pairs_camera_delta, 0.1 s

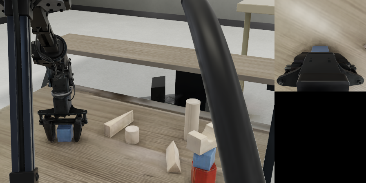R -154 91 722, 0 92 39, 100 -1 1, 43. Camera 378, 0 -92 -39

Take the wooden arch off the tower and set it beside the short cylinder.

position x=+0 y=-12 z=-5 rotation rx=+0.1 ry=+0.0 rz=+0.0 grip=+9
